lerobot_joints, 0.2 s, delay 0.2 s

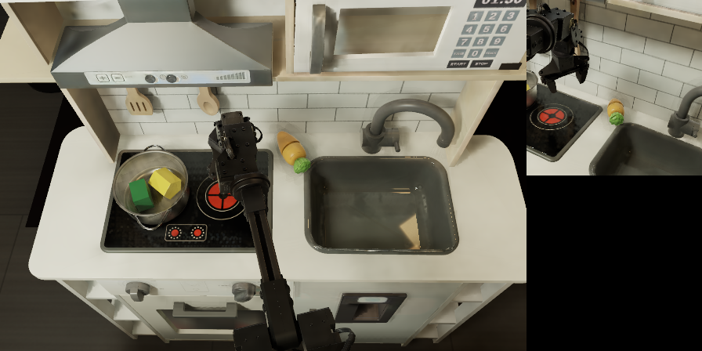R joints 10 13 -12 5 64 -44, 408 86 86, 40 17 -90, -75 63 -22, 50. Camera -5 16 727, 50 2 -86, -4 -100 -5
{"j1.pos": 10.5, "j2.pos": 13.1, "j3.pos": -11.6, "j4.pos": 4.9, "j5.pos": 63.5, "j6.pos": -43.8, "grip.pos": 99}

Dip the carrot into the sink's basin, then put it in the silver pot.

{"j1.pos": 1.9, "j2.pos": 15.4, "j3.pos": -12.4, "j4.pos": -2.1, "j5.pos": 61.9, "j6.pos": -26.6, "grip.pos": 100}
